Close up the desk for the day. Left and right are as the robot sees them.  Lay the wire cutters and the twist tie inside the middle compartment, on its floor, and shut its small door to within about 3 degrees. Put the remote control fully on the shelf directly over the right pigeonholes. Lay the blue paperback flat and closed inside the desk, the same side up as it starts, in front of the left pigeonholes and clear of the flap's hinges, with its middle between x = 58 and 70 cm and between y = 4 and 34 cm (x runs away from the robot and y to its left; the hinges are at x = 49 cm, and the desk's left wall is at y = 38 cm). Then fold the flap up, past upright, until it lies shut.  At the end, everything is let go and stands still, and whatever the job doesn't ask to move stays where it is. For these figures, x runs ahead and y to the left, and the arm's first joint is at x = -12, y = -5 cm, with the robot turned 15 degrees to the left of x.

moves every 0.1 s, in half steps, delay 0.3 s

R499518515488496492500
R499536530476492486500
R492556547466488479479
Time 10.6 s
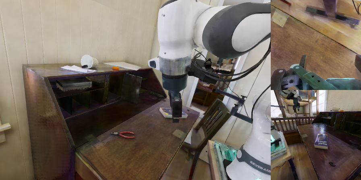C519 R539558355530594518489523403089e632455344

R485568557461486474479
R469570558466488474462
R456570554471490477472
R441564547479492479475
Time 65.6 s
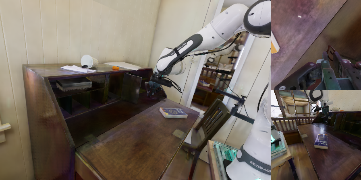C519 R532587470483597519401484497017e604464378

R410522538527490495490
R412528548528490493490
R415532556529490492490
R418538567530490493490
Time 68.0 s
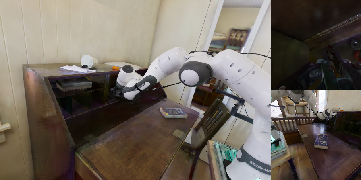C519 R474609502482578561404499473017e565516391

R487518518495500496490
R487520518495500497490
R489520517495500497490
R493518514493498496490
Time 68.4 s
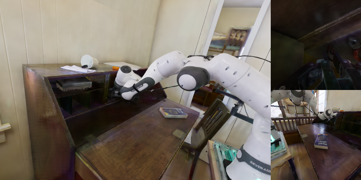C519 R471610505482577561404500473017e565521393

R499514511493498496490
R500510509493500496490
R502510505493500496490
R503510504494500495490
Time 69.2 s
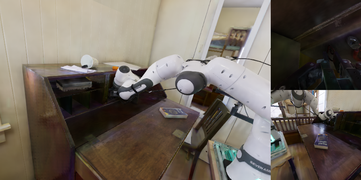C519 R469611507483578560404500473017e565526395

R503510499
R504510497
R504508497
R504508497
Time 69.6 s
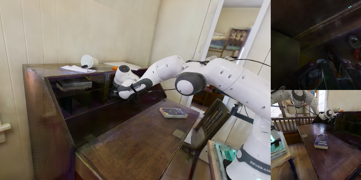C519 R469611507483579559404500472017e566527396

R504508497
R504508497498500499514
R504508497498500499511
R504508497498500499511
hold
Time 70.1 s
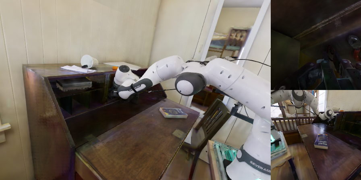C519 R469611507483579559404500472017e566528396

R498492499
R498492499
R498492499
R498492499
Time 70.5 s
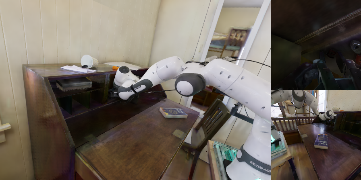C519 R470613507484579559404501472028e566528396

R498492499
R498492499
R498492499
R512484488
R527476477
R547470463
R567466450
R583462438
R596460431
R602460423497500496500
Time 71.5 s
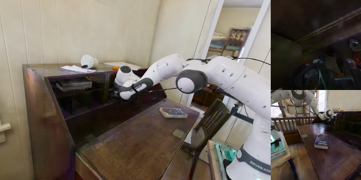C519 R471611506482579559404499471028e565523395

R607460418495498496500
R605462413494490495500
R604462410491484491500
R600462409490476488500
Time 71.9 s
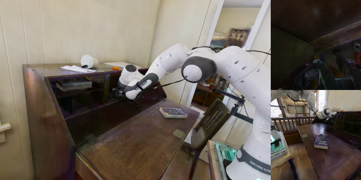C519 R479607499481579559405501469028e566509388

R595460406488472488500
R589460403487468489500
R587460404487466489500
R587460409487466489500
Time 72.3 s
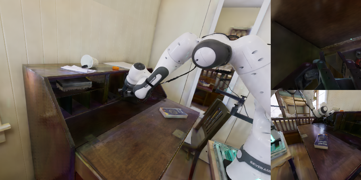C519 R490603489481581555408504461028e571494384

R588458411487466489500
R589458414487462489500
R591458418488460488500
R597460425489458486500
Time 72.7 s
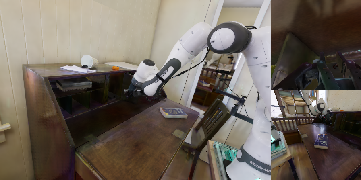C519 R498599479478585547415506449028e580483383

R599464430490456484500
R597470443488454483500
R591476455490452484500
R581484480492450485500
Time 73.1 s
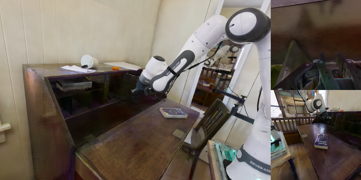C519 R509594467473590536430507429028e595472384

R572492502494450486500
R562502528495448488500
R552510548494448490500
R535516570495454497500
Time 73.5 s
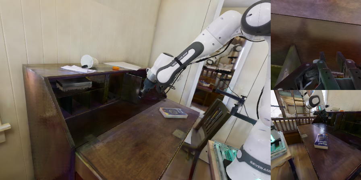C519 R519591462472593524452508413028e606466384

R517522588495460502500
R505528598492466507500
R499534602493468510500
R500534605490472515500
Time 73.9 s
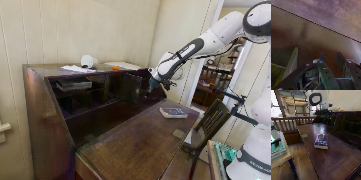C519 R527591468471594515478509403028e612467388

R502534606490476520500
R504532606490480526500
R506530605487482531500
R489526599488486530500
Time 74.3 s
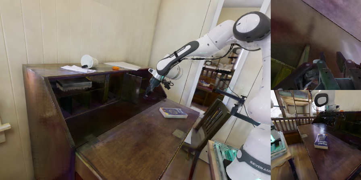C519 R528595481465593508496506400028e615474400

R472522593490490526500
R448516579491496518500
R431514564494498513500
R424512550495502506500
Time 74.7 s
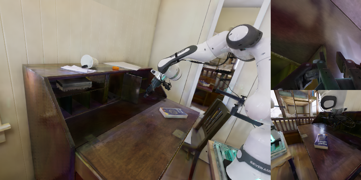C519 R529598494453588500506503400028e621484412

R424512543
R438516514496506498500
R453518491495510496500
R465520467495518493500
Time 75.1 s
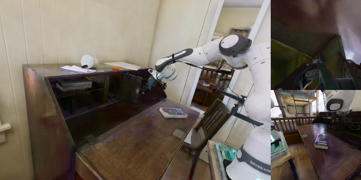C519 R521598501446584497508502400028e620492418

R468518456497524492500
R454512449499532493500
R448510437501534494500
R450506438500538491500
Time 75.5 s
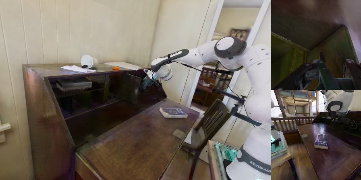C519 R511599499445583495508500400028e615496419

R455506442500542491500
R454504458500548491500
R451502467499554493500
R446500483499558493500
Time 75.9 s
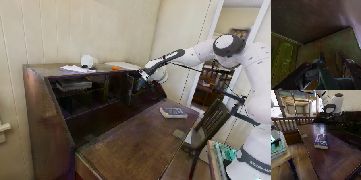C519 R499600490444583500498499400028e610494417

R441498493500558496500
R462496506502544496500
R461494521501542498500
R465494534501542498500
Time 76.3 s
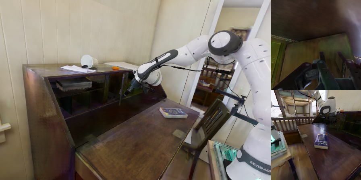C519 R487601482448584512475499403028e597492409

R466496541501540498500
R473500533503530499500
R472506531500526500500
R475510532500524500500
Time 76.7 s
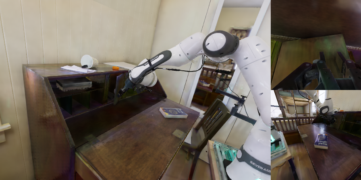C519 R480600481451585520460499408028e588492403

R479512534500522500500
R480512532501520498500
R484510528499516497500
R487510527499516497500
